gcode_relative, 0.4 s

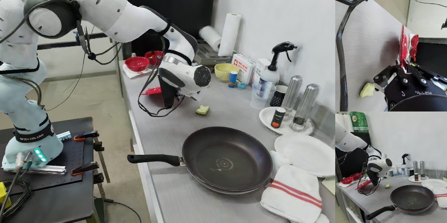R 592 106 118, -6 82 -57, -6 57 82, 14. Camera 324 -765 623, 22 79 -57, 96 -27 0

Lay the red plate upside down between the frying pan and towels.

G91 G1 X0.0 Y-6.4 Z-36.3 A0.2 B0.1 C0.2 S0.2
